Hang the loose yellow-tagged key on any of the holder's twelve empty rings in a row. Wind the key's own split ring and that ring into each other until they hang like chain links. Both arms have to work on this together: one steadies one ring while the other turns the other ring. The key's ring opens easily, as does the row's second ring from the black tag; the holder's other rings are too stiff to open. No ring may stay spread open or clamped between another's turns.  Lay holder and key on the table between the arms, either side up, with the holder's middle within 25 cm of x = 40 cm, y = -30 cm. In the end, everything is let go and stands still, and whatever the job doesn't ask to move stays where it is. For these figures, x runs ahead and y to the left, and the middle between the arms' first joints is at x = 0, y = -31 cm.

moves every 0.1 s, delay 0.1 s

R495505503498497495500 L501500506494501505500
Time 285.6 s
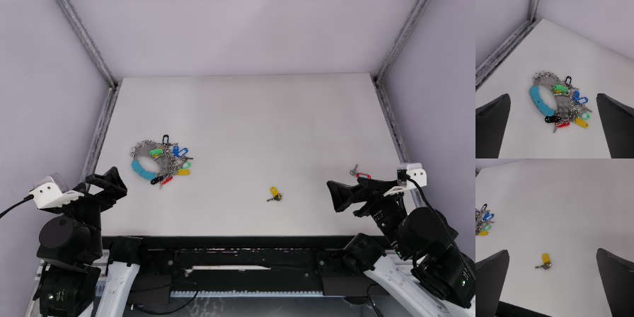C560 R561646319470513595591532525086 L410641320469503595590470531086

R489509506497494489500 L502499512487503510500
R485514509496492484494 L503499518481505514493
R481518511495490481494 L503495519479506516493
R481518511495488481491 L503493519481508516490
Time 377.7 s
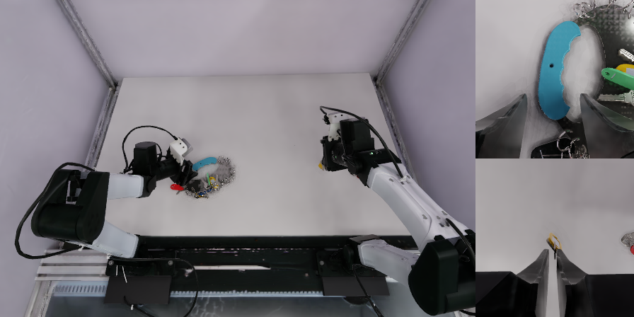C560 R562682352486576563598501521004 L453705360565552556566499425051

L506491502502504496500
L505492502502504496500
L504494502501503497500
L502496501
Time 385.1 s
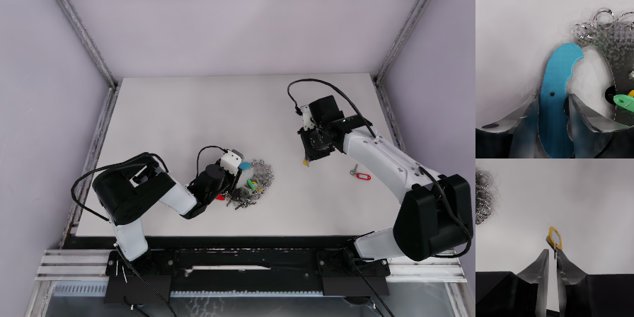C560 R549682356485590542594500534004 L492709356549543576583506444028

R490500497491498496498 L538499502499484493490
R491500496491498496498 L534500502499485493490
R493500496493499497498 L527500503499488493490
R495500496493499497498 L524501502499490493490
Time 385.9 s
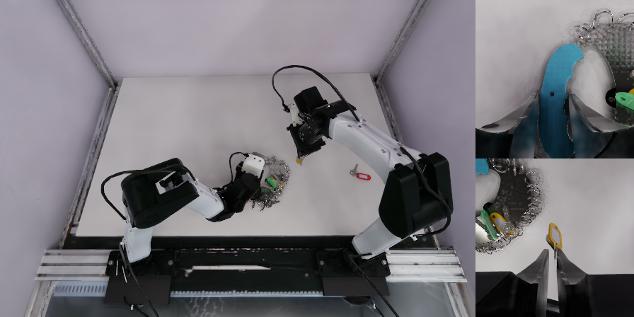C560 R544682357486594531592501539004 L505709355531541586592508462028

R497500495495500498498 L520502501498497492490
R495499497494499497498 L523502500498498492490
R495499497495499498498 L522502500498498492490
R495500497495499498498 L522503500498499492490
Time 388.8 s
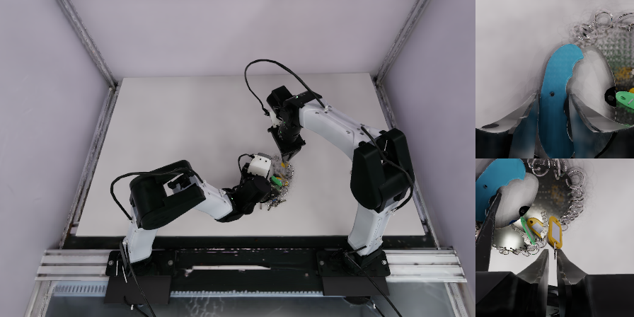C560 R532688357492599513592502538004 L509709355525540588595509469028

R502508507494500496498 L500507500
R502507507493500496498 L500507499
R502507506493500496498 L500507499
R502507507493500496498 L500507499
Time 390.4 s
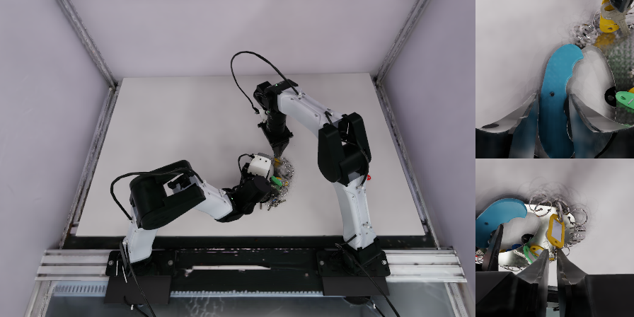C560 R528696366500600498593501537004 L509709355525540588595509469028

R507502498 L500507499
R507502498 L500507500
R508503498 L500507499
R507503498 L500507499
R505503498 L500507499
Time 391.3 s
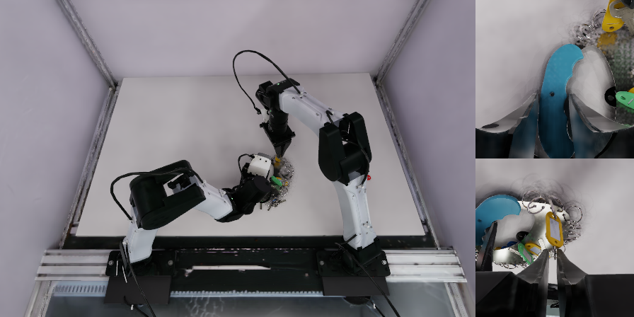C560 R530696366500600496593501538004 L509709355525540588595509469028

R500503499 L500507499
R500503498 L500507499
R500502499 L500507499
L500507500
L500507499
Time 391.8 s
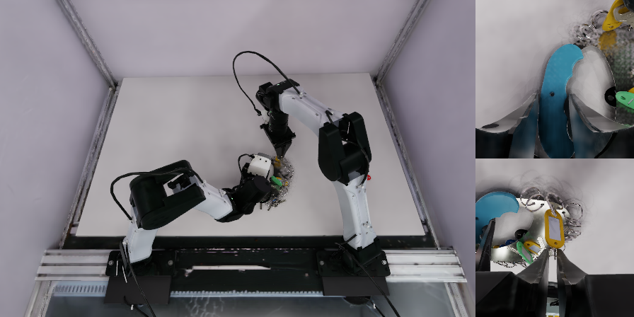C560 R530697365501600494593501538004 L509709355525540588595509469028

L500507499
R499499501 L500507499
R499499501 L500507500
R499499501 L500507499
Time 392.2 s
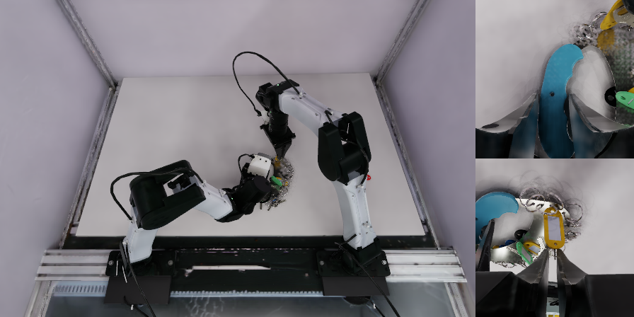C560 R530697365502600494593501538004 L509709355525540588595509469028

R498499502 L500507500
R498499502 L500507499
R498499502 L500507500
R499499502 L500507499
R499499502 L500507499
R499499502 L500507500
R499499502 L500507500
R499499502 L500507500
R499499502 L500507499
R499499502 L500507499
R499499502 L500507500
R499499502 L500507499
R499499502 L500507499
R499499502 L500507500
R500493500 L500507499
R500487499 L500507499
R501476497 L500505500
R502464495 L500503500
R503451494 L500499500
R504441493 L500495500
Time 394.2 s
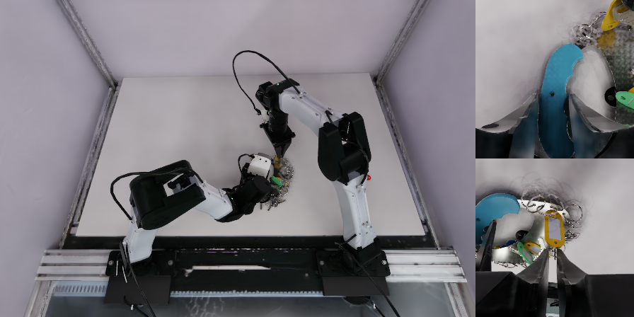C560 R529695366501600496592501538004 L509709355525540588595509469028

R507448489499499500498 L499495502499503500490
R509460486498497501498 L498495504499505500490
R511473483497494501498 L497495507499507499490
R510479485498492502498 L498494509499509499490
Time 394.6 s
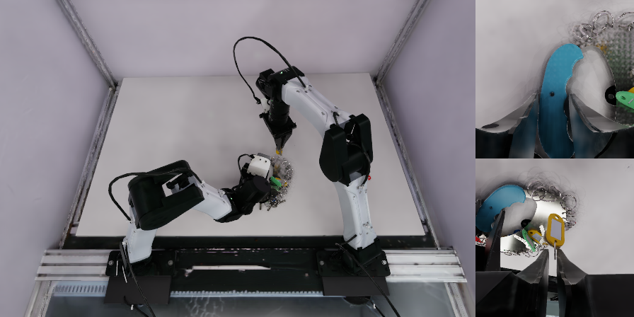C560 R529686368498600500592502539004 L508709354526540588594509468028

R509482486499490504498 L497494512500511498490
R509483488499490505498 L497493514500512498490
R508483491500489507498 L496493515500512498490
R506483494501488508498 L496493517501512498490
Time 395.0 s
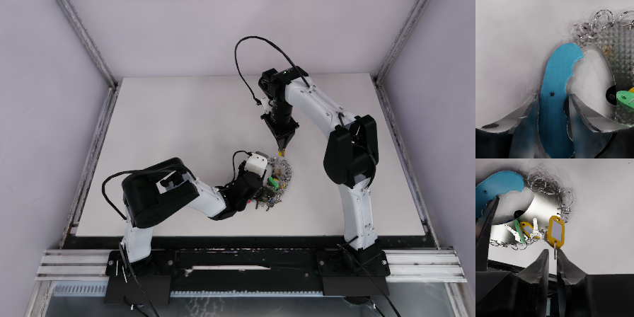C560 R530684366496600500589504546004 L507709355535542584590509458028

R506484493501487509498 L495492518501513498490
R505484493502487509498 L495492518501513498490
R504484493502486510498 L494491519501514498490
R504484494503485510498 L494491519502514498490
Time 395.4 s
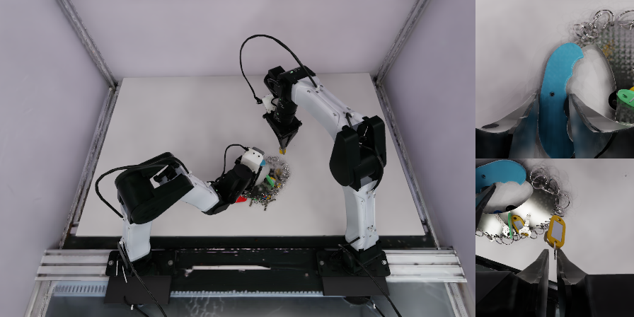C560 R531682367488599502583508555003 L505709359544544578585508448028

R503485494503485510498 L494490518502515498490
R502486494503484511498 L494490518502515497490
R502486494503484511498 L494489518502516497490
R501486494503483512498 L493489518503516497490
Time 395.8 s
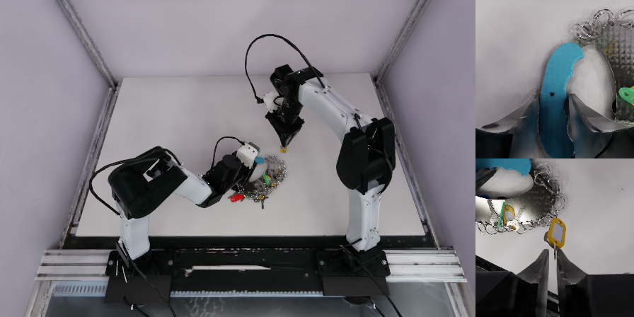C560 R532681368480598505575512565003 L503709363555545571577507436028

R501486494503483512498 L493489518503516497490
R500487493504483512498 L493488517503517497490
R499487493504482513498 L494488517503517497490
R498488492504482513498 L494488517503518497490
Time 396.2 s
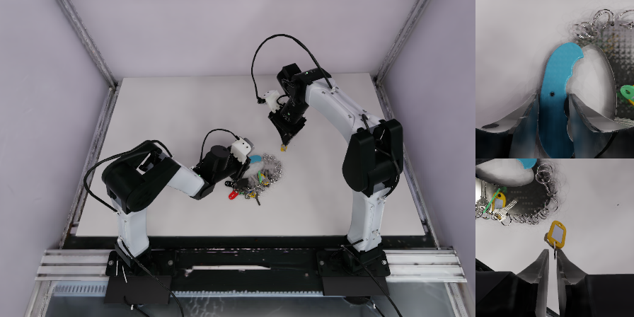C560 R533681369470595506564516575003 L500709366565545561567505426028

R497487493504482514498 L494488518504517498490
R496488493504482513498 L495487519504518497490
R496489492504481514498 L496487519504518497490
R495489491504481514498 L496488519504518497490
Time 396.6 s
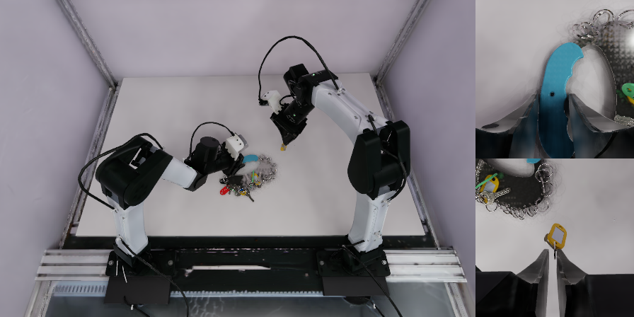C560 R532681369460592505551517585003 L496709369574546550554503416028

R495490490504481514498 L497488519504518496490
R494490490504482514498 L497488518505518496490
R493490490505482515498 L496488518505518496490
R492490490505482515498 L495489518505517496490
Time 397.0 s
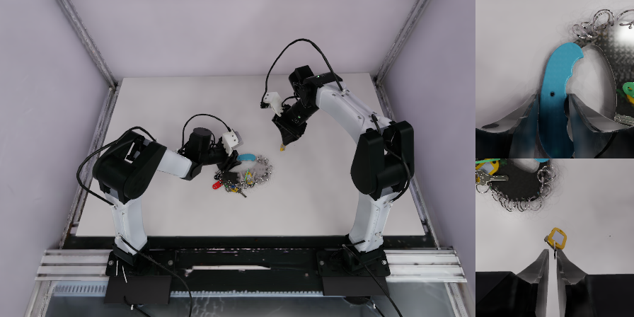C560 R532681369451587502535517592003 L494709371581546536540501408028

R492490490504482515498 L495489517505517496490
R491489490504482515498 L494490517505517496490
R491490489504482514498 L493490516505517496490
R492493487503483514498 L493491516505516496490
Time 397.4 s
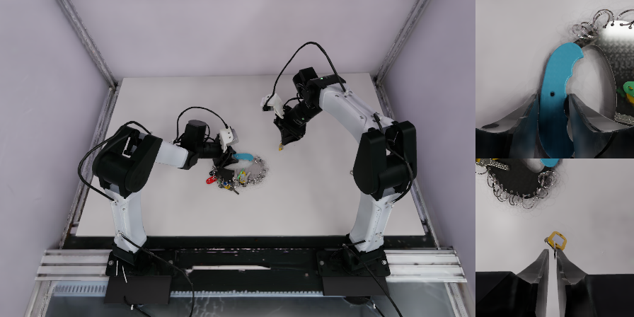C560 R531682370442581499517514597003 L492710373587545521523500403028

R492495486502483514498 L492491515505516496490
R492495486502484514498 L492492514505515496490
R491496487502484514498 L492493514505515497490
R491497486501485513498 L491493513505514497490
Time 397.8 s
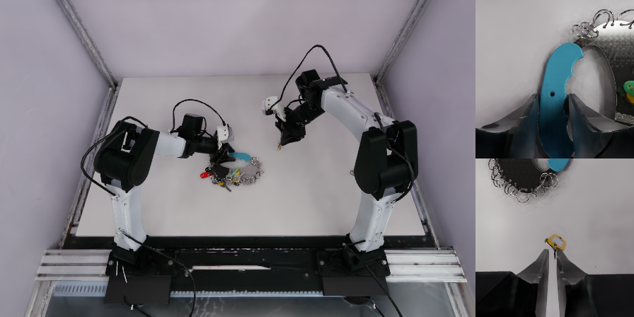C560 R530682369436577495504510599003 L491710375590544509510500401028

R491498486500485513498 L491494513505513497490
R492500486499486513498 L490494512504512496490
R493503485497487512498 L490495512504512496490
R493505483496487511498 L490496512504511497490
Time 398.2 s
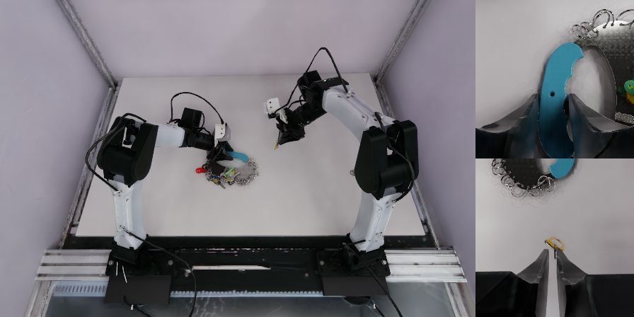C560 R528681370430571493491502600003 L489709375590543497497500400028

R493505482495488510498 L490496512504510497490
R493504482495489510498 L490496512505509497490
R494502482494490510498 L490497513504508497490
R495502482493491509498 L490497513504507498490
